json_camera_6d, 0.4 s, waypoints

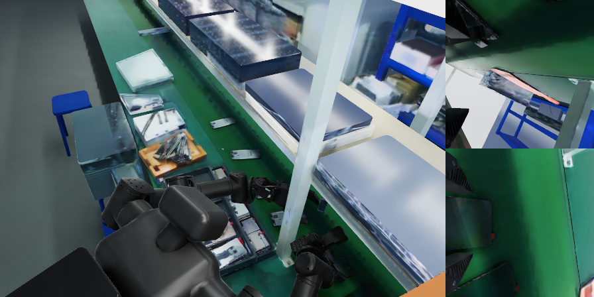R 445 455 1178, 64 49 59, 19 64 -74, 84. L 367 262 1213, 83 51 -21, 40 -82 -41, 94. Camera 1145, 0 -75 -66
{"right": {"position": [0.445, 0.455, 1.178], "rotation": [0.748, -0.583, -0.316, 0.189, 0.644, -0.741], "gripper": 0.084}, "left": {"position": [0.367, 0.262, 1.213], "rotation": [0.385, -0.253, 0.887, 0.400, -0.821, -0.408], "gripper": 0.094}}

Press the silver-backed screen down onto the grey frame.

{"right": {"position": [0.433, 0.450, 1.172], "rotation": [0.751, -0.581, -0.315, 0.190, 0.646, -0.740], "gripper": 0.084}, "left": {"position": [0.367, 0.262, 1.213], "rotation": [0.385, -0.254, 0.887, 0.401, -0.820, -0.409], "gripper": 0.095}}
